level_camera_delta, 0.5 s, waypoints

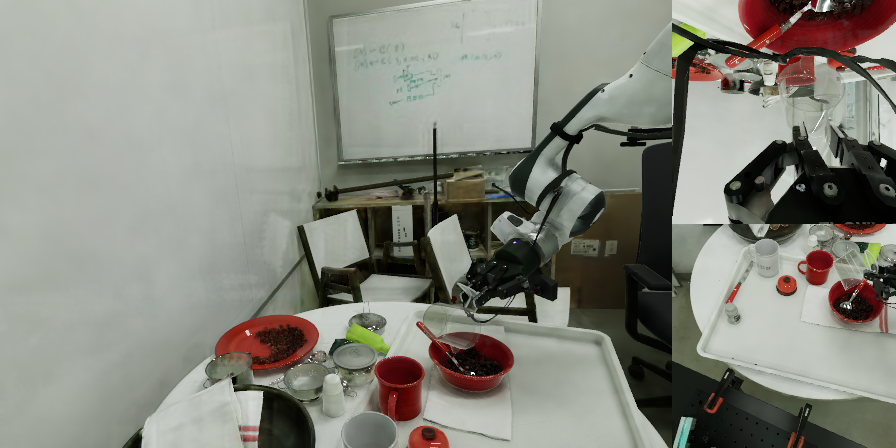R 243 336 694, -82 37 -44, 47 0 -88, 24. Camera 520, -2 24 97, 100 7 0

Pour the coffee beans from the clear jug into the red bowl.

R499499498502500497476
